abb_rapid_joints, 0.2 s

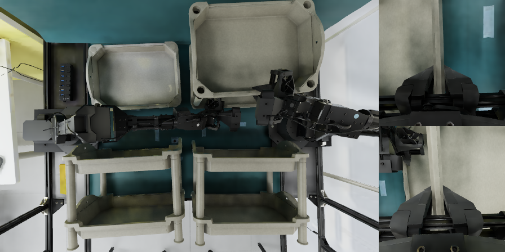R joints -9 -37 34 -22 66 -11, 111 -221 268, 42 42 -80, 89 -1 46, 9. L joints 3 41 -18 33 38 -12, 97 -157 49, 35 -51 -78, -91 0 -41, 14. Camera -14 5 857, 3 -3 -100, -2 -100 3
T_ROB_R: MoveAbsJ [-9.3,-37.4,34.3,-22.3,65.8,-10.7], vmax, fine, tool0;
T_ROB_R: g_MoveTo 9.3;
T_ROB_L: MoveAbsJ [2.7,41.0,-18.0,32.9,38.2,-12.2], vmax, fine, tool0;
T_ROB_L: g_MoveTo 13.7;

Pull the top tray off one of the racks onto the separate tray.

T_ROB_R: MoveAbsJ [-9.3,-37.4,34.3,-22.3,65.7,-10.7], vmax, fine, tool0;
T_ROB_R: g_MoveTo 0.0;
T_ROB_L: MoveAbsJ [2.8,40.9,-18.0,32.9,38.3,-12.1], vmax, fine, tool0;
T_ROB_L: g_MoveTo 50.0;
